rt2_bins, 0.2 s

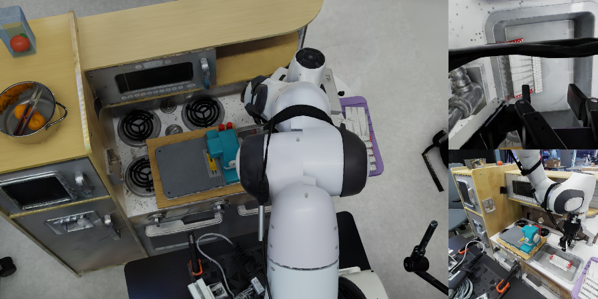R 635 -192 111, 2 1 -100, -100 5 -1, 42. Camera -21 131 1462, 41 -8 -91, -19 -98 0

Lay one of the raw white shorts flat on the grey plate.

0 128 128 129 128 128 129 129
